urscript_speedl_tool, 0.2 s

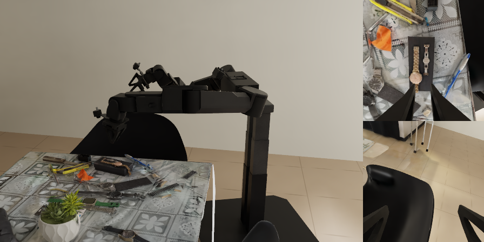R -265 620 2199, -86 51 -5, -14 -14 98, 99. L -278 681 1642, -18 98 8, 41 0 91, 22. Base. Camera 819, 0 34 94, 100 0 0

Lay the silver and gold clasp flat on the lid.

speedl(in_tool([0.000, 0.000, 0.000, 0.00, 0.00, 0.00]), a=5) # right
rq_move(2) # right
speedl(in_tool([0.005, 0.021, -0.001, -0.04, 0.01, 0.04]), a=5) # left
rq_move(199) # left
set_base([0.000, 0.000, 0.00])
